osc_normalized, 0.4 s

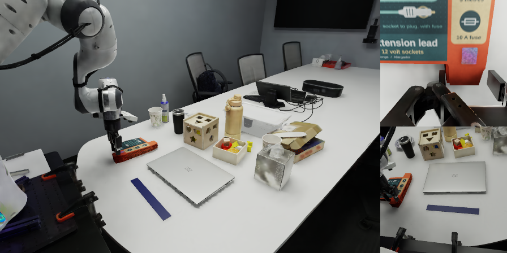R 425 274 58, -9 -10 -99, -6 -99 10, 57. Camera 123 -661 629, 57 69 -44, 77 -64 -2

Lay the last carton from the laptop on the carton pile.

[-0.001, 0.007, 0.107, 0.018, -0.015, -0.001, -0.51]
